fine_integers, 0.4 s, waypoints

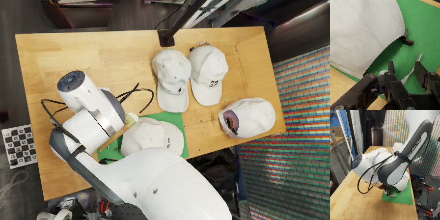R 414 171 56, -29 -46 -84, -76 65 -9, 33. Camera 383 292 886, 19 -35 -92, 15 -91 38
41437,17134,5556,10675,-24073,4327,3263

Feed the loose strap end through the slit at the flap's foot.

42901,18800,5214,3154,-25694,1963,3313
